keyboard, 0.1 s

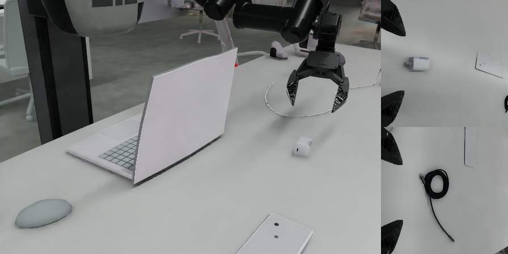R -338 328 369, 62 72 -32, -52 6 -85, 92. L 319 353 859, -29 71 -64, -91 0 41, 92. Camera 443, 1 43 90, 100 -3 0

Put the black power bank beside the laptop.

R> a41 f10 w4 i1 e4 j3
